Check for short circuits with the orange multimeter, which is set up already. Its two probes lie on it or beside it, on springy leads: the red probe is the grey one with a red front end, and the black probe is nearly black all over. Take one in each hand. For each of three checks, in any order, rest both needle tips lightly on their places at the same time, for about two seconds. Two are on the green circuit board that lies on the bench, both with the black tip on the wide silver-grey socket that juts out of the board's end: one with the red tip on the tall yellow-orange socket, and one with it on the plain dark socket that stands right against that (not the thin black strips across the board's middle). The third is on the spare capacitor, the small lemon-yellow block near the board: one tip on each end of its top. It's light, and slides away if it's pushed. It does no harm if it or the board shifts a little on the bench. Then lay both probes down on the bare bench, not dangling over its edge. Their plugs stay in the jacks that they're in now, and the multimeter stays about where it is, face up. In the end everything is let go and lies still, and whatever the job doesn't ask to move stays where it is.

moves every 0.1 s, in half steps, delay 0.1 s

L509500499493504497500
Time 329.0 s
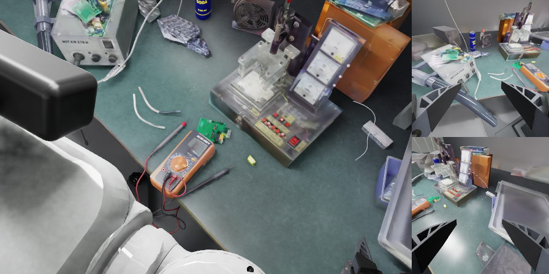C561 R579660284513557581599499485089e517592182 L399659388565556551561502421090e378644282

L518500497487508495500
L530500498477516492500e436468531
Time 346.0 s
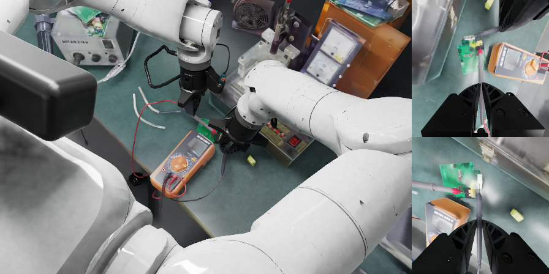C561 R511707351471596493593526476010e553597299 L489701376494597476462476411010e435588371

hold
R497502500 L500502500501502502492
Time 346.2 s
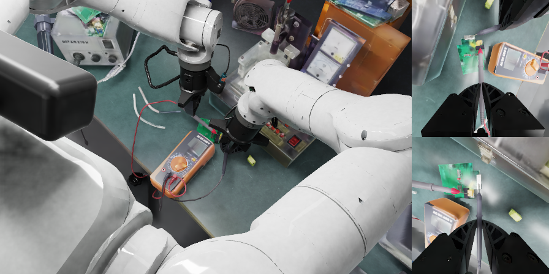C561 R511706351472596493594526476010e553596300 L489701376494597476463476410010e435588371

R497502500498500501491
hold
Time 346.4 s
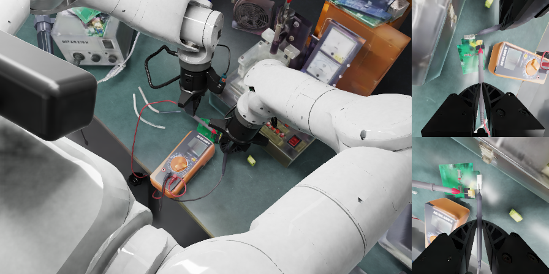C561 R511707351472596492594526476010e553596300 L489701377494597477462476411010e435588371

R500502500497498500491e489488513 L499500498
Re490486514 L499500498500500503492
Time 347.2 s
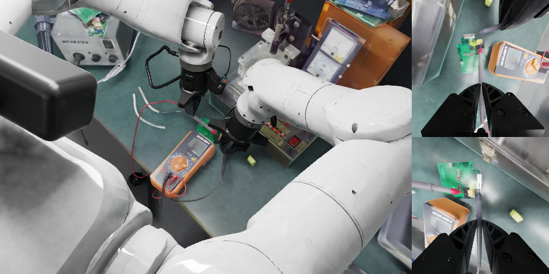C561 R511707351472596491594525477010e551595302 L489702376492597477462476411010e436588371

hold
hold
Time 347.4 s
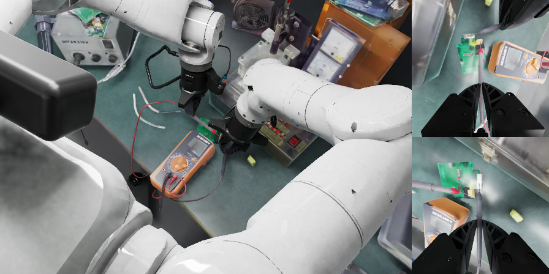C561 R511707351472596491594525477010e551595302 L489702376492597477462476411010e436588371

L503494500
L506488501
L497488502
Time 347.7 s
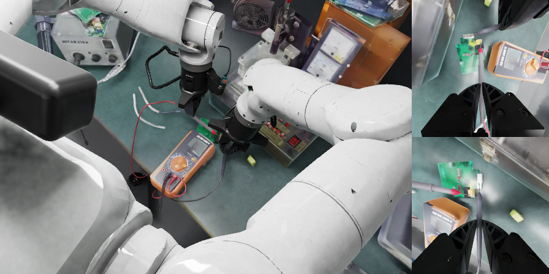C561 R511707351472596491594525477010e551595302 L489701376492597477462475411010e436588371

L486490505
L482498506
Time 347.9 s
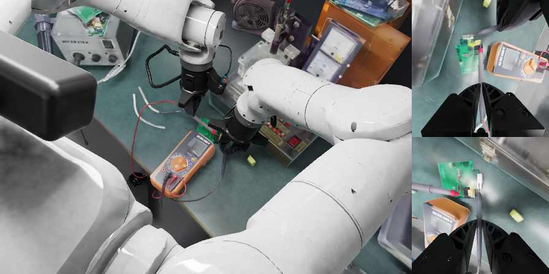C561 R511707351472596491594525477010e551595302 L489701376492597476462475411010e436587371

Re493490510 L483502507
Re493488510 L489508505
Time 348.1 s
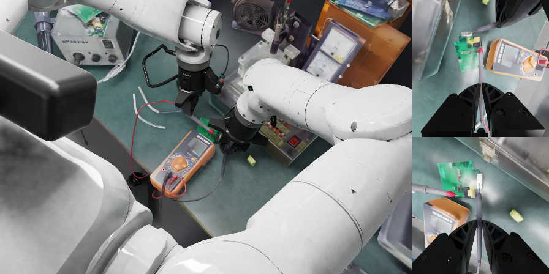C561 R511707351472595491594526477010e551594302 L487701376492597477462475411010e434587371

L495510506
R499502498498500501492 L498510504
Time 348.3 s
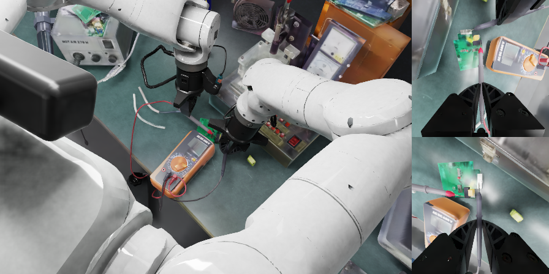C561 R511707351472596491594525477010e550593303 L486701376492597477462475411010e434587372

L501508504
L501508502
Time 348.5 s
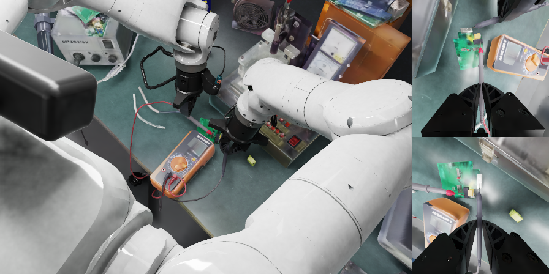C561 R511707351472595490594525477010e550593303 L486702376492597477462475411010e434588372

L498506501
Re489488513 L498504501
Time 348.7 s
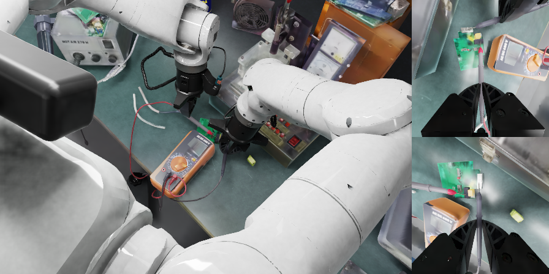C561 R511707351472595490594526477010e550593303 L486703376492597477462475411010e434588371

R499502498498500501492e488488514 L498504501
L498504501
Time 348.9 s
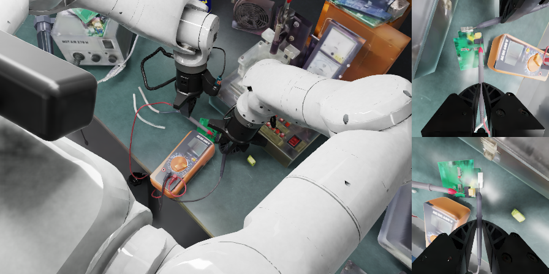C561 R510707351471595490594526476010e549592304 L486703376492597477462475411010e434589371

hold
R500502500498500501492
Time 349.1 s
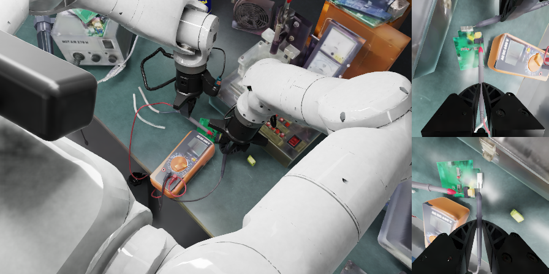C561 R511707351471595490594526477010e549592304 L486704376492597477462475411010e434589371

hold
L498502501501500502492
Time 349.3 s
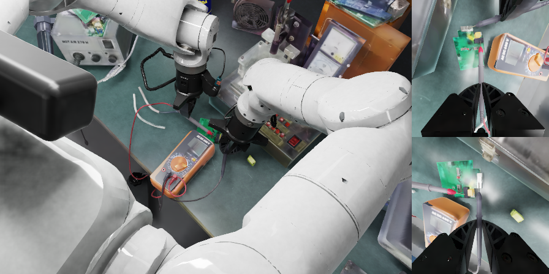C561 R511707351471595489594526477010e549592305 L486704376492597477462475411010e434589371

R499502498497500500492e488492511
Re487490512
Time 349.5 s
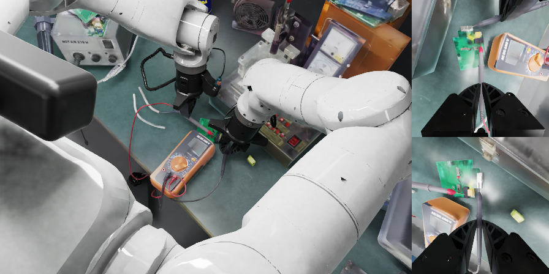C561 R511708351471595489594526476010e548592305 L486704376492597477462476411010e434589371

hold
L498502501
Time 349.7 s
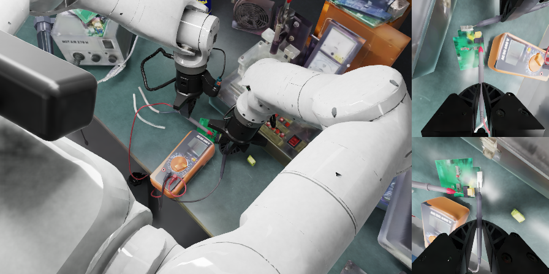C561 R510708350471595488594526476010e547591306 L486704376492597477462476411010e434589371

R500500500498500501492 L498502501501500502492
hold
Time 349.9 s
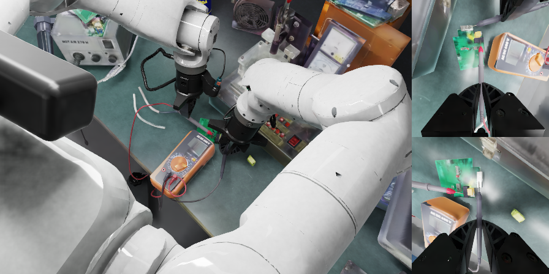C561 R511708350471595488594526476010e547591306 L486704376491597477462476411010e434589371

L498502501501502502492
R497502500e488494511
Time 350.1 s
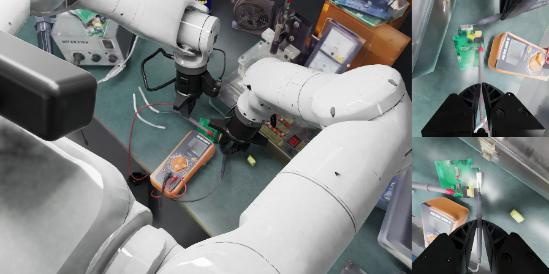C561 R511708350471595488594526476010e547591306 L486704377491597478462476411010e435589371

R497502500498500501492e487494512
L499500498500500503492
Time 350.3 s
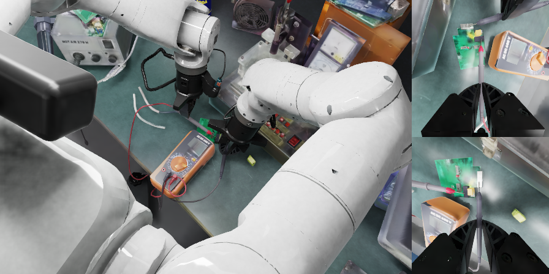C561 R510708350470595488594526476010e546591307 L485704377491597478462476411010e435589371

R501500502497500500492
R500502500
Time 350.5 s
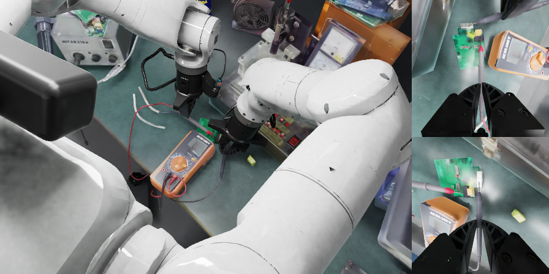C561 R511708350471595487594526476010e546590307 L485704377490597478462475411010e435589371

L499502498
R499504498
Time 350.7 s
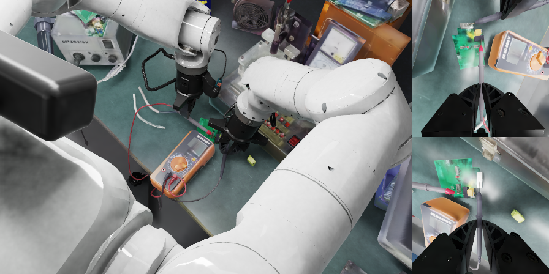C561 R510708351471595487594525476010e545590308 L485704377490597478462475411010e435589371

R500502497498498501492 L500502500501500502492
hold
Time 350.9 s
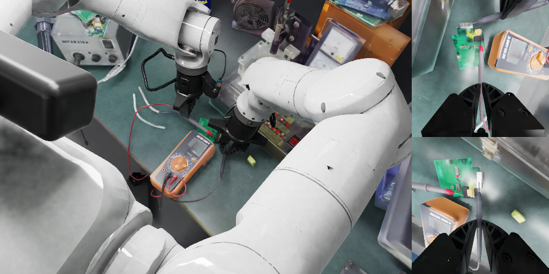C561 R510708351471595486594526476010e545591308 L485705377489597478462475411010e436589371

Re490496507
Re492496506
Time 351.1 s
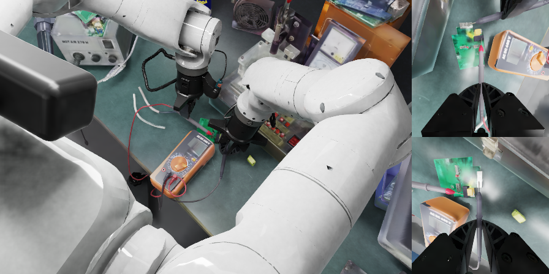C561 R510708350470594486594526476010e545591308 L485705377489597478462475411010e436589371

hold
hold
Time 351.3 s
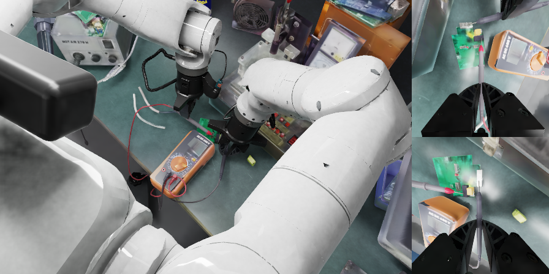C561 R510708350470594486594526476010e544590309 L485705377489597478462475411010e436589371

hold
hold
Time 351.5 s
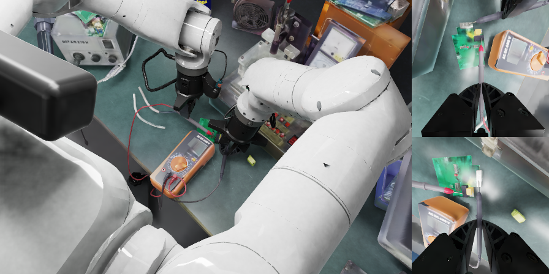C561 R510708350471594486594526477010e544590309 L485705377489597478462476411010e436589371

hold
hold
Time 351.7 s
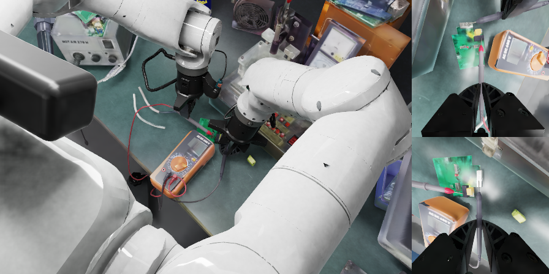C561 R510708350470594486594526476010e544590309 L485705377489597478462476411010e436589371

hold
R502486496 L502484499
R504470492498502501492 L502466499
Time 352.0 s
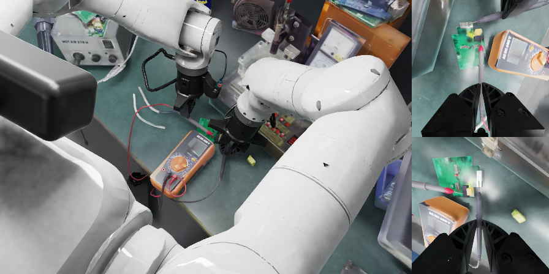C561 R511708350470594486594526477010e544589308 L485704376489597478462476411010e436589371

R525466463496512501492 L537464483503506498492
R544470431494520502492 L572468466508510497492
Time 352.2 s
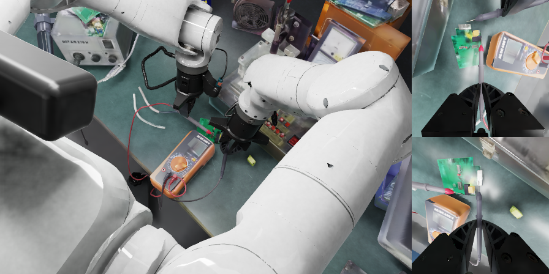C561 R511704349470594486593526475010e547587307 L486701376488597479462476411010e436587371

R558482409492524503492 L600492443509514496492
R557490408492526503492 L606512439508516494492
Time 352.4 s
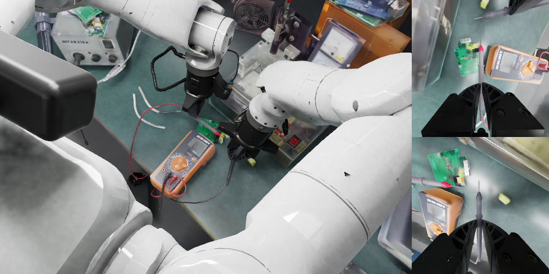C561 R517702342468594486591526467010e552582302 L494699373488598483459480411010e441586369

R539508435494518502492 L584518445505512497492
R519520464496508501492 L560514460503510498492
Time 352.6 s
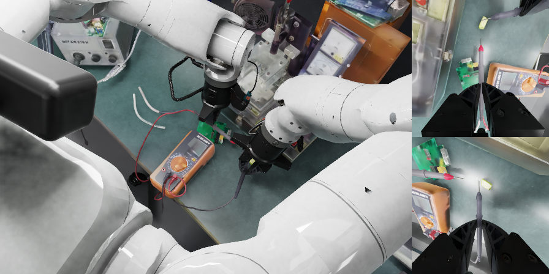C561 R522701333467593487588526459010e557580296 L503701367489598486454483413010e448588365

R502516486 L530508483
R500508493 L511502492
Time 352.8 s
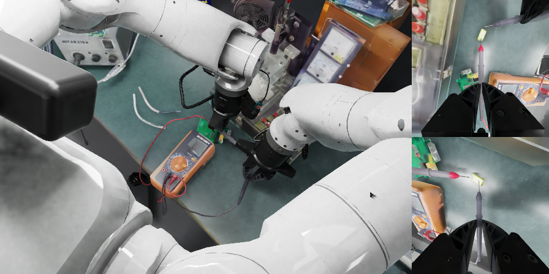C561 R523703331466593486587525457010e558581294 L508702364489599488451484414010e452590362

hold
hold
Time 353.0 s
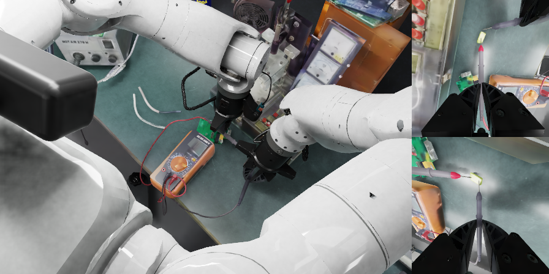C561 R524703331466593486587525457010e558581294 L509702364489599488451484414010e453591362

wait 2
R499506498 L500502500
R497512500 L498506501
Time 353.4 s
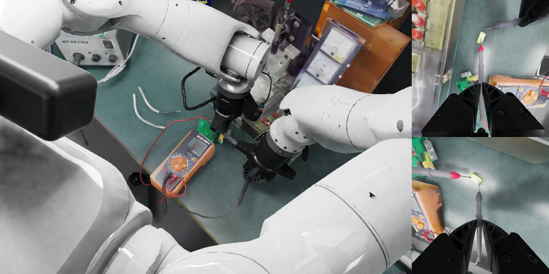C561 R524704330466593486587525457010e558582294 L509702364490599488451484414010e453591362

R497512500 L498508501
R496508501 L496508501
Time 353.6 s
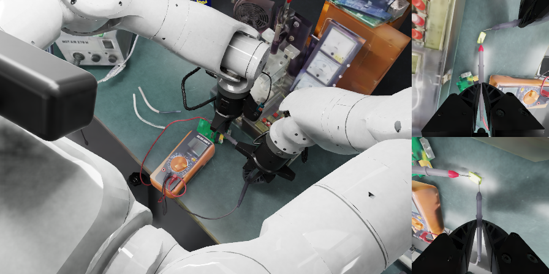C561 R523705330466593486587525457010e558582294 L509703364490599488451484414010e453591362

R497506502 L496508501
R497508502 L496510501
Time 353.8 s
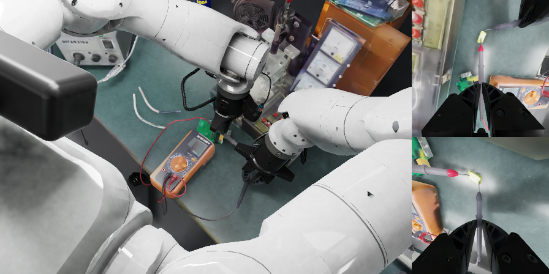C561 R523706330466593486587525457010e558583294 L509703364490599488451484414010e453592362

R497508500 L494508502
R497506500 L494508502
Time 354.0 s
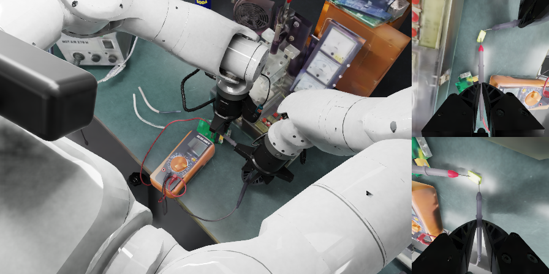C561 R523707330466593486587525457010e558583295 L509704364490599488451484414010e453592362

R496504501 L497506502e505494497
R496504501 L495506503e507492495
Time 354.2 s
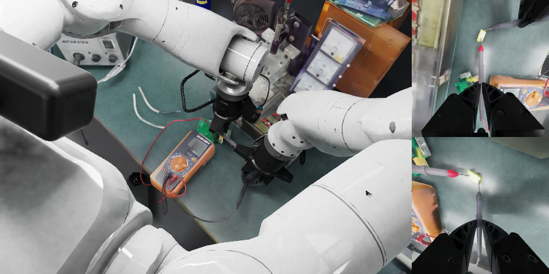C561 R523707330466593486587525457010e558584295 L508705364490599487451484414010e453592361

L498500504
Re504508495 L498500504
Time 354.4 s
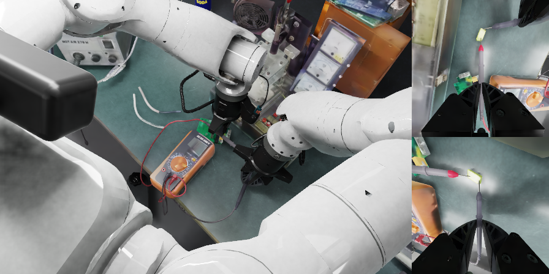C561 R523707330466593486587525457010e558584295 L508705364490599487451484414010e453591361

Re504508495
L498500501501500502492
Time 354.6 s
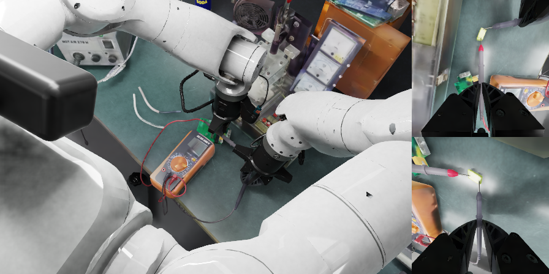C561 R522708330466593486587525457010e558585295 L508705364490599488451484414010e453591361

hold
R500502500498498501492 L500502500
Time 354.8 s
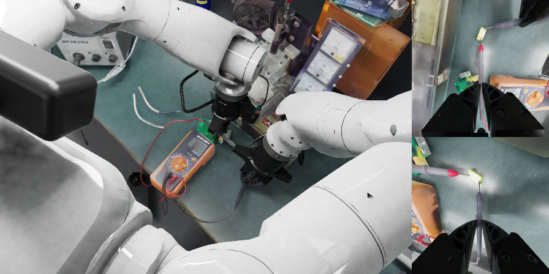C561 R522707330466593486587525457010e558585294 L508705364489599488451484414010e454591361

hold
L500502500501500502492
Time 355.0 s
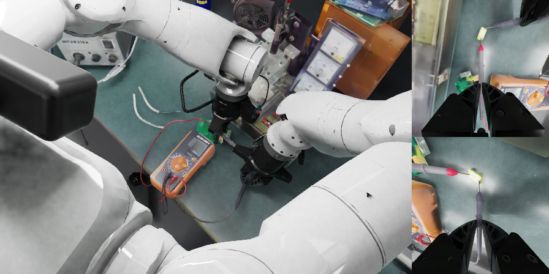C561 R522708330466593486587525457010e558585295 L508705364489599488451484414010e454591361

L499502498
hold
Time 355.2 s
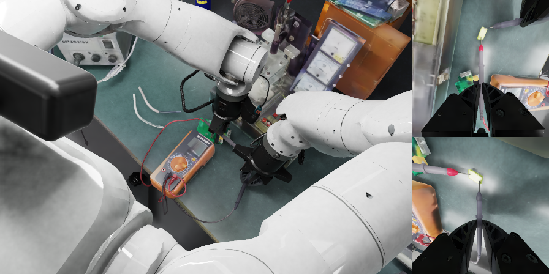C561 R522708330466593486587525457010e558585295 L508705364489599489451485414010e454591361

R499502498497500500492 L499502498e511494492
L499504498501500502492e513494491
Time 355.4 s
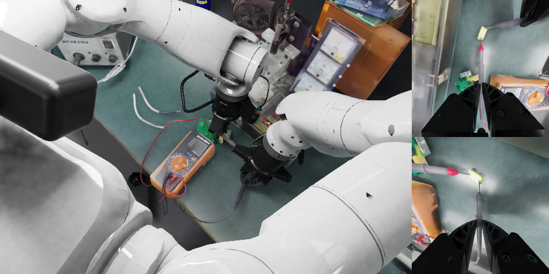C561 R522708330466593485587525457010e558585295 L508706364489599488451484414010e454591360

hold
R500502500498500501492
